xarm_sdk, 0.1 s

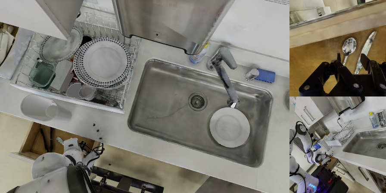R 301 293 -129, 6 18 -98, -96 28 0, 51. Camera 465 -50 1077, 20 6 -98, 28 -96 0
arm.set_servo_cartesian([301.2, 292.8, -129.3, -179.9, 11.0, -106.5])
arm.set_gripper_position(487)

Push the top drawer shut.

arm.set_servo_cartesian([300.4, 292.3, -127.4, -180.1, 11.0, -106.4])
arm.set_gripper_position(480)
